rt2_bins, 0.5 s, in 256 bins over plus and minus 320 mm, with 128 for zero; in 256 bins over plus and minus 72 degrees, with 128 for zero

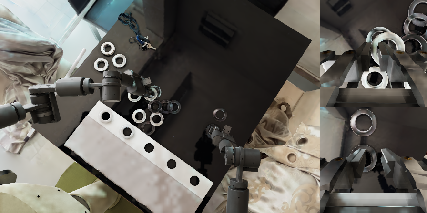R 611 -304 51, 35 6 -94, 18 -98 0, 28. L 589 81 46, 28 -21 -94, -60 -80 0, 13. Camera 365 -145 1202, 16 11 -98, 58 -82 0

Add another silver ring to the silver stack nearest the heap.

0 128 128 128 128 128 128 153 134 148 128 128 129 144 218
